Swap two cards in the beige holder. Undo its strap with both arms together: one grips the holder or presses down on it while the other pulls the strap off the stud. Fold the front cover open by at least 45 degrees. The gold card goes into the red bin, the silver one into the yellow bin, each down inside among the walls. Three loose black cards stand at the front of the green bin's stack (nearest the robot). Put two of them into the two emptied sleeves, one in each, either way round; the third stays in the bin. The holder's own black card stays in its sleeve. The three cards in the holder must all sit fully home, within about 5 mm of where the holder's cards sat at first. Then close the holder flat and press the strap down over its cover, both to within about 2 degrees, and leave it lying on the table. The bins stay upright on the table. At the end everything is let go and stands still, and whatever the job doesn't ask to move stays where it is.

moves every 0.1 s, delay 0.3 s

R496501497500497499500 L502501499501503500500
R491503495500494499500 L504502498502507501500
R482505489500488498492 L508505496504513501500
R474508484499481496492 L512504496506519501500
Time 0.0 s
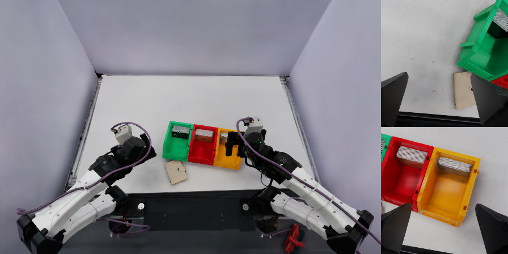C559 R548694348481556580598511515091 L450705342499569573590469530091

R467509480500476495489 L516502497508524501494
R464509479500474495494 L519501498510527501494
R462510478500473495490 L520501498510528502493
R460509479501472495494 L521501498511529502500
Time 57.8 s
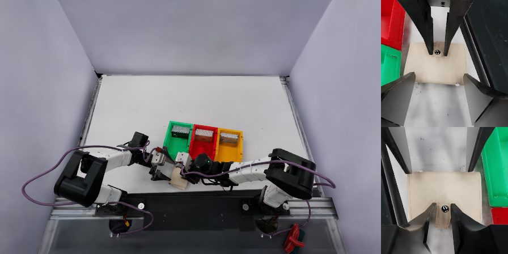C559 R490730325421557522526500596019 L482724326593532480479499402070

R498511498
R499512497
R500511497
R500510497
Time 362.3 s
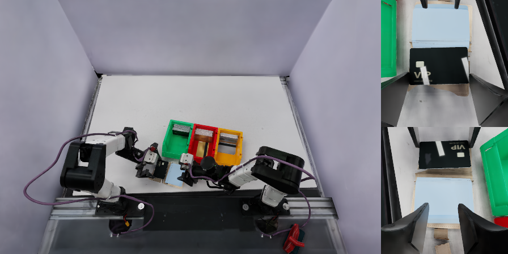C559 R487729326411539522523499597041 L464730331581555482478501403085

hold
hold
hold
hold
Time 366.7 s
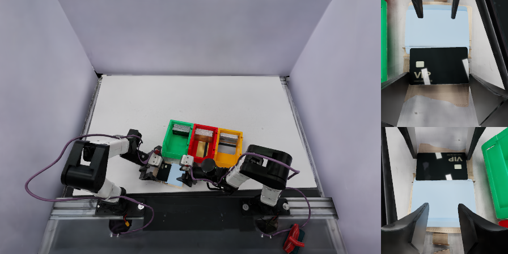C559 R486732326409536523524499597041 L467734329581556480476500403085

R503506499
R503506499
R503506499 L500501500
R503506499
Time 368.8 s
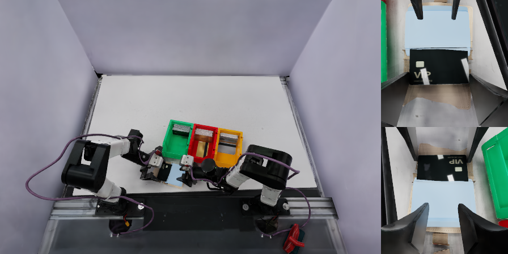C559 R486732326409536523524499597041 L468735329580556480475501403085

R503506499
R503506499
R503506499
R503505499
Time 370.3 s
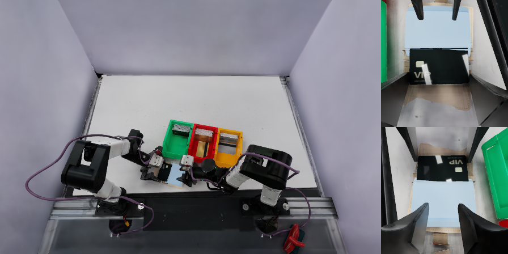C559 R486732326409536523524499597041 L468735329580556480476500403085

R503506499 L503499500
R503506499 L503499500
R503505499 L503499500
R503506499 L503499499
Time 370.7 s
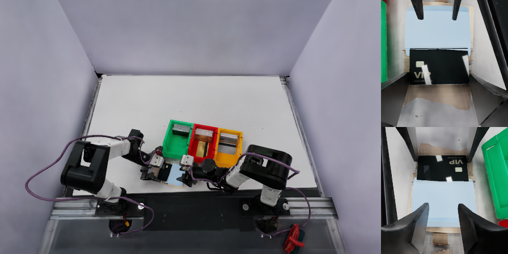C559 R486732326409536523524499597041 L468735329580557481476500403085

R503506499 L502499499
R503506499 L502498500
R503505499 L501498500
R503505499 L500498500
R503506499 L499498501
R503506499 L498498502
R503506499 L498498502
R503506499 L499498501
R503505499 L499498501
R503505499 L499498501
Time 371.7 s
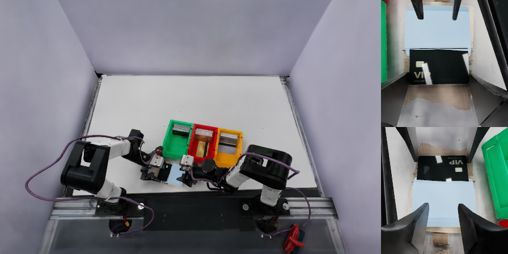C559 R486732326409536523524499597041 L468735329580557481476501403085

R503506499 L499498501
R503506499 L499498501
R503506499 L499498502
R503505499 L500498503
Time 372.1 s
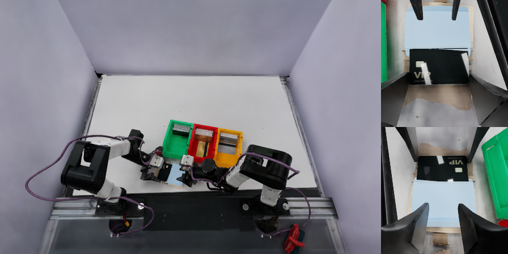C559 R486732326409536523524499597041 L468735329580557480475501403085

R503505499 L500499503
R503506499 L500499502
R503506499 L500499502
R503506499 L500499502
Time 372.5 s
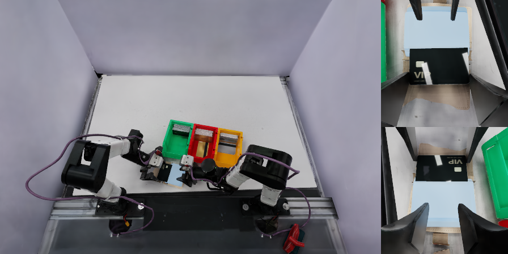C559 R486732326409536523524499597041 L468735329580556480475500403085

R503505499 L500499502
R503505499
R503506499
R503506499
R503506499
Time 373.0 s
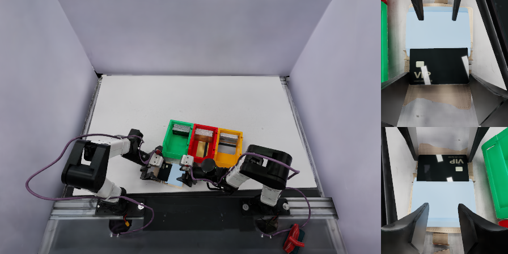C559 R486732326409536523524499597041 L468734330580556480475500403085

R503506499 L501500500
R503505499 L502500500
R503506499 L501500500
R503506499 L501501500
R503505499
R503506499
R503505499
R503506499
R503506499
R503506499
R503505499
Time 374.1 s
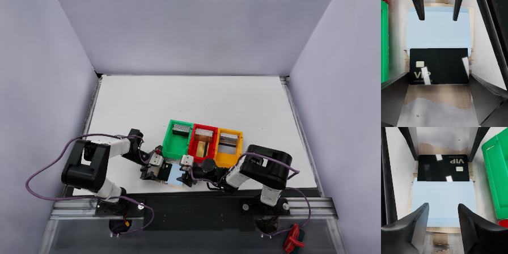C559 R486732326409536523524499597041 L468734330580556480476500403085

R503506499
R503506499 L500500498
R503505499 L500500498
R503506499 L500500497
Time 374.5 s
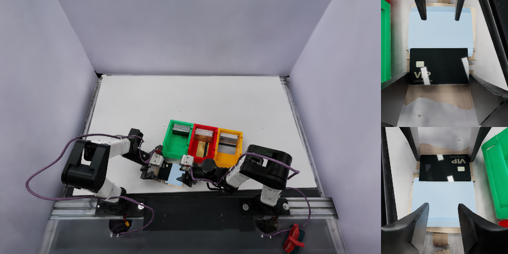C559 R486732326409536523524499597041 L468734330581556481476501403085

R503506499 L500501496
R503506499 L500501496
R503505499 L500501496
R503505499 L500501497
R503505499 L500501498
R503506499
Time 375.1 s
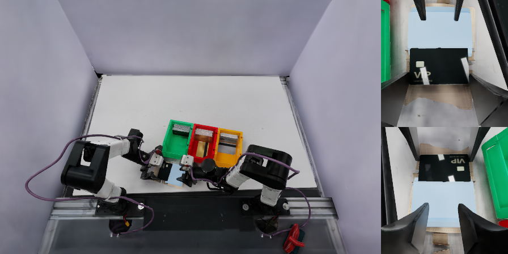C559 R486732326409536523524499597041 L468734330581556481476501403085

R503506499
R503506499
R503506499
R503505499 L500501499499501500500
R503506499 L500501499498501500500
R503506499
R503506499
R503506499
R503505499
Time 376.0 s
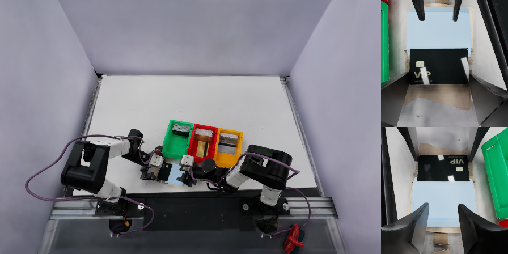C559 R486732326409536523524499597041 L468735330580556480476500403085

R503505499
R503505499
R503505499
R503506499
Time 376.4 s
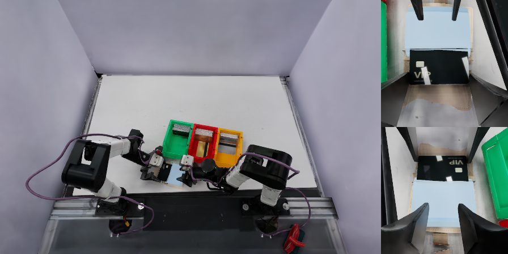C559 R486732326409536523524499597041 L468735329580556479475500403085

R503506499
R503505499 L500499501
R503505499 L500499502
R503506499 L500499503
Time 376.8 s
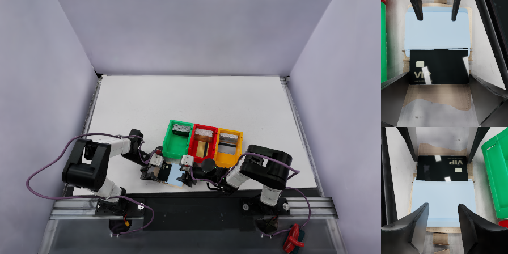C559 R486732326409536523524499597041 L468735329580556479475499403085

R503506499 L500499503
R503506499 L500499503
R503506499 L500500503
R503505499 L500500503
R503505499 L500500502
R503505499
R503506499
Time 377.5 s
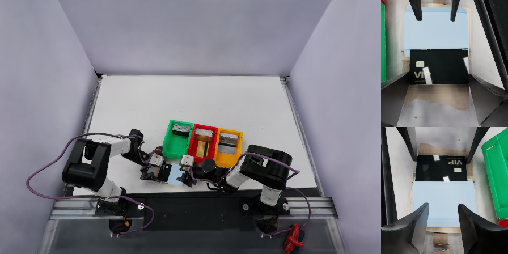C559 R486732326409536523524499597041 L468734329580556478475498403085

R503506499
R503505499 L501500500
R503505499 L503500500
R503506499 L504500500
R503506499 L504500500
R503505499 L504500500
R503505499 L504500500
R503506499 L504500500
R503505499 L504500499
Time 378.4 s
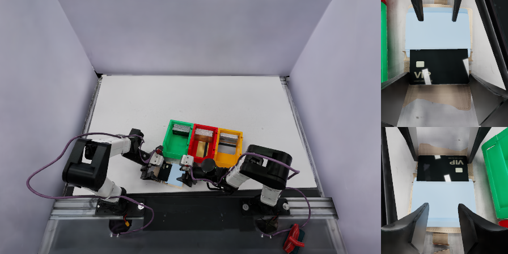C559 R486732326409536523524499597041 L469734330580556479475498403085

R503505499 L503500499
R503506499 L503500499
R503506499 L503500499
R503505499 L504500499
R503505499 L503500499
R503506499 L502499500
R503506499 L501499500
R503505499 L500499501
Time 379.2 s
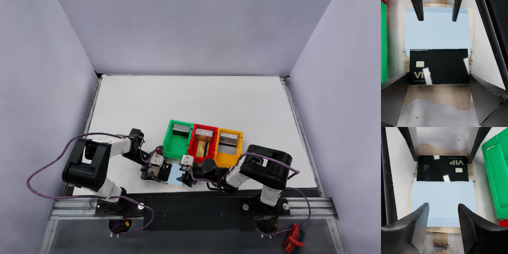C559 R486732326409536523524499597041 L469735330580556479475498403085

R503505499
R503505499
R503506499
R503506499
R503505499
R503505499
R503505499
R503505499
R503506499 L500499501
R503506499 L499500501502500499500
R503505499
R503505499
R503505499
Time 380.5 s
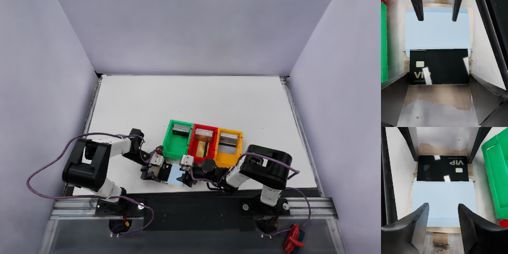C559 R486732326409536523524499597041 L469735330580556479475499403085

R503506499
R503506499
R503506499
R503505499
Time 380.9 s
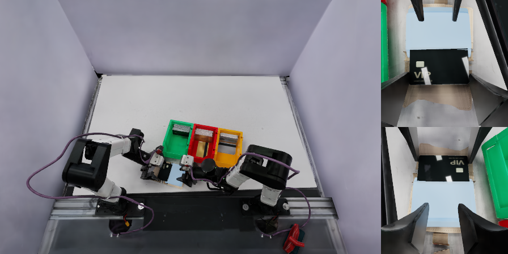C559 R486732326409536523524499597041 L469734330580556479475500403085

R503505499
R503506499 L499500498
R503505499 L499500498
R503506499 L499500498
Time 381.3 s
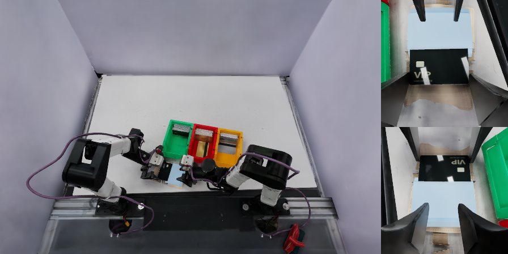C559 R486732326409536523524499597041 L469734330581556479475501403085

R503506499 L499500498
R503505499
R503505499
R503505499
R503506499
R503506499 L500501499498500501500
R503505499
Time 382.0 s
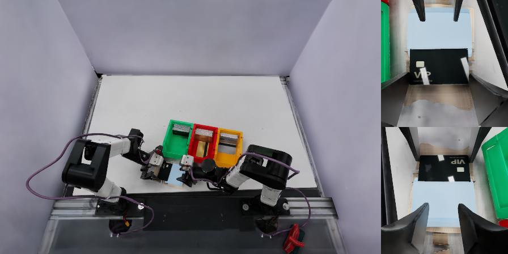C559 R486732326409536523524499597041 L469734330581555480475501403085

R503505499
R503506499
R503505499
R503505499
R503505499
R503506499
R503506499
R503505499
R503506499
R503506499
R503505499
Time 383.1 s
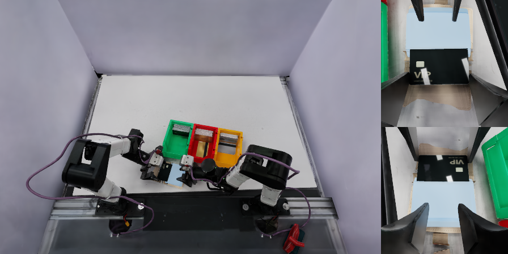C559 R486732326409536523524499597041 L468734330581555479475499403085

R503505499
R503506499
R503506499 L500500501
R503506499 L501500500
R503506499 L502500500
R503505499 L503500500
R503505499 L503500500
R503506499 L503499500
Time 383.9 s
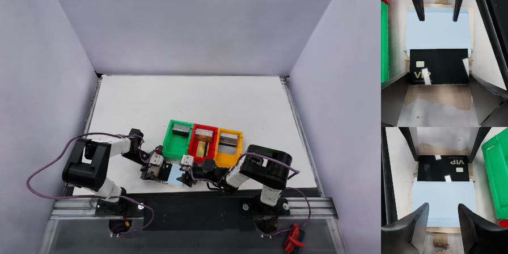C559 R486732326409536523524499597041 L468734330581555479476499403085

R503506499 L503499500
R503506499 L503499500
R503505499 L503499500
R503506499 L503499500
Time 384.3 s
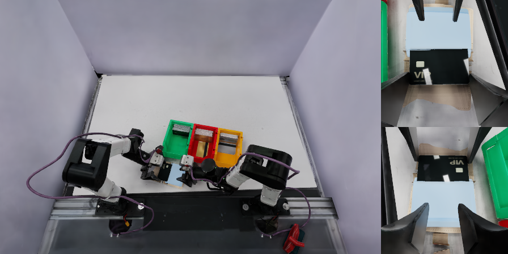C559 R486732326409536523524499597041 L469734330580556479476498403085

R503505499 L503499500
R503505499 L503499500
R503506499 L503499500
R503506499 L501499500502499499500
R503505499 L499499500502497499500
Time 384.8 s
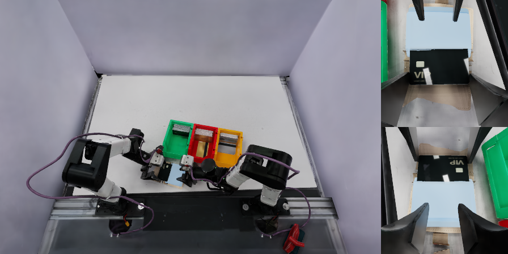C559 R486732326409536523524499597041 L469735330580556479476498403085

R503505499 L498499500502495499500
R503506499 L496500499502494499500
R503506499 L497500499501495499500
R503505499 L498500499501497499500
R503505499 L498500499
R503506499
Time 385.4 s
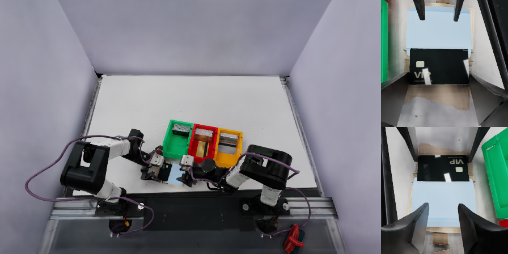C559 R486732326409536523524499597041 L468734330580557481478499402085

R503506499
R503506499
R503506499
R503505499
R503505499
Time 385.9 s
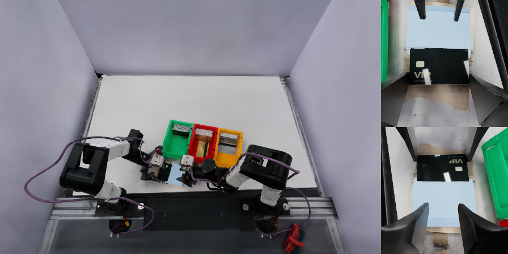C559 R486732326409536523524499597041 L468734329580557483480498402085

R503505499
R503506499
R503506499
R503505499 L502500500
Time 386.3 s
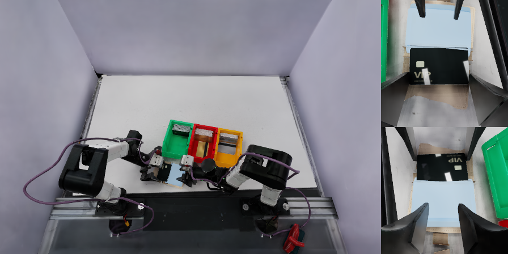C559 R486732326409536523524499597041 L468734329581557484481499402085

R503505499 L502500500
R503505499 L502500500
R503506499
R503506499
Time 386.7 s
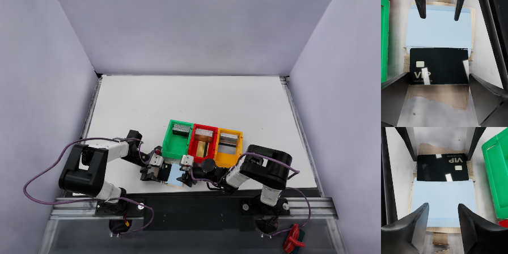C559 R486732326409536523524499597041 L468734329581556484481500402085

R503506499
R503505499
R503506499
R503505499
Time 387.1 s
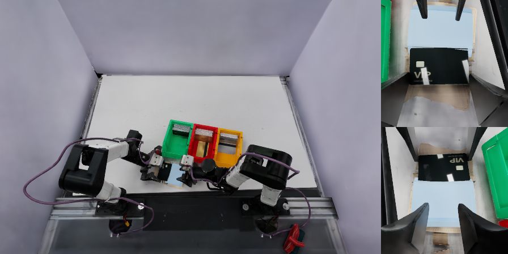C559 R486732326409536523524499597041 L468734330581556484481500402085

R503505499
R503506499
R503505499
R503506499 L501499500
R503506499
R503505499
R503505499
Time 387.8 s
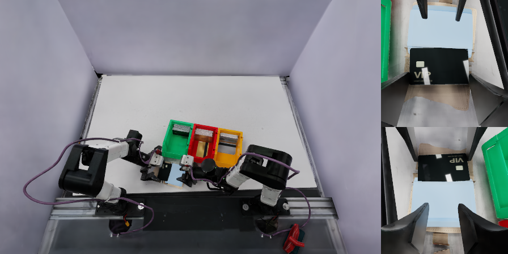C559 R486732326409536523524499597041 L468734330581556484481499402085

R503505499
R503506499
R503506499
R503505499
R503505499
R503506499
R503506499 L501500500
R503506499 L502500499
R503506499 L502500499
R503506499 L502500499
R503505499
R503506499
R503506499
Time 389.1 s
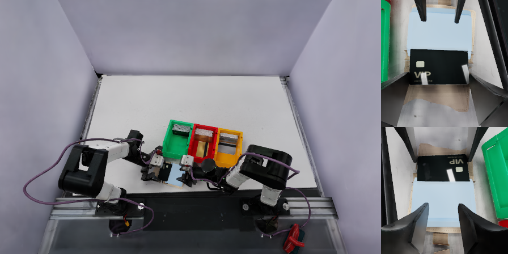C559 R486732326409536523524499597041 L469734329581557484481500402085

R503506499
R503506499
R503505499
R503506499
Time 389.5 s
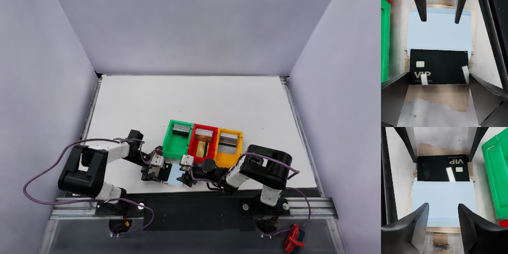C559 R486732326409536523524499597041 L469734329581557484481500402085

R503506499
R503505499
R503505499
R503506499 L501501499
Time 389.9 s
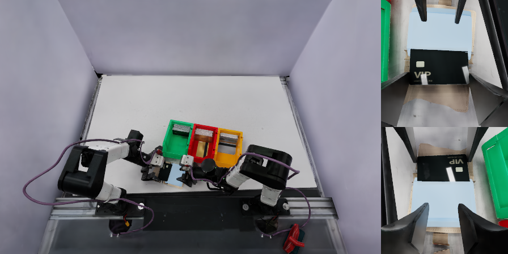C559 R486732326409536523524499597041 L469734329581557484481500402085

R503506499 L502501499499502499500
R503506499 L502500500499503499500
R503505499 L503500500500504499500
R503506499 L502500501500504500500
R503506499 L501500501500503500500
R503506499
R503505499
R503506499 L500499502
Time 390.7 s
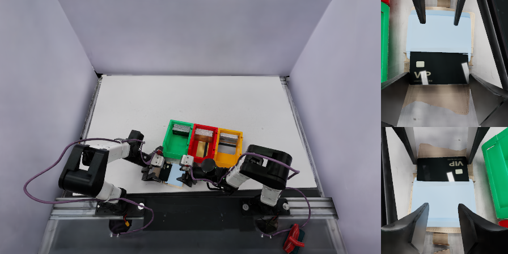C559 R486732326409536523524499597041 L470734329581555483480500402085

R503506499 L499499502
R503505499
R503505499
R503506499
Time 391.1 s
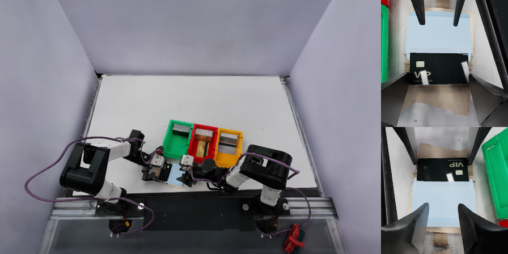C559 R486732326409536523524499597041 L470734329581555481478500402085

R503506499
R503505499
R503506499
R503506499 L502501500
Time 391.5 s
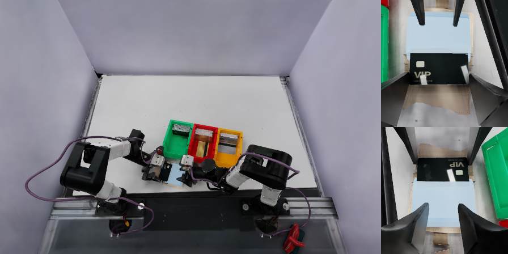C559 R486732326409535523524499597041 L470734329581555481477499403085

R503506499 L505501499
R503506499 L506501500
R503506499 L508501499
R503506499 L509502499
R503506499 L509502499501500500500
R503506499 L507502499
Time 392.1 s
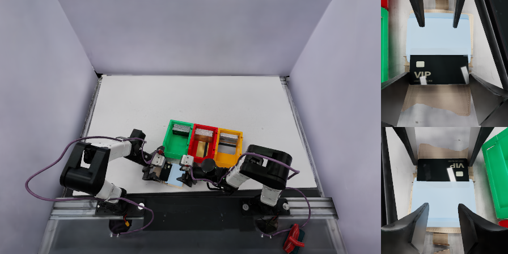C559 R486732326409535523524499597041 L471734329581556480477499403085

R503506499 L504502498
R503506499 L502501498
R503506499 L502501498
R503506499 L502501498
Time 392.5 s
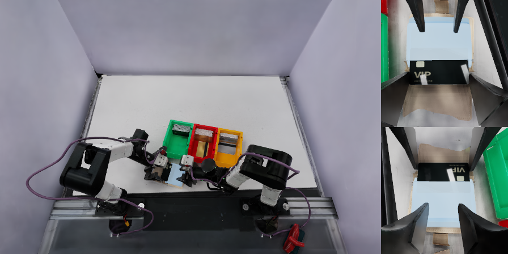C559 R486732326409535523524499597041 L473734329580557480476499403085

R503506499 L502501498
R503506499 L501501498
R503506499 L501501498
R503506499
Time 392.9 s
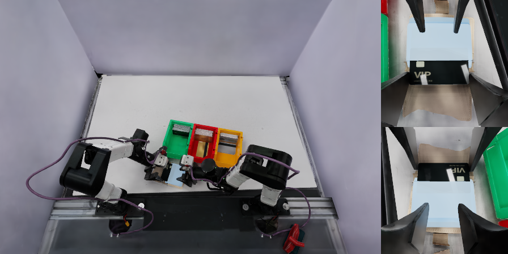C559 R486732326409535523524499597041 L473734329580557480476499403085

R503506499
R503506499
R503506499
R503506499
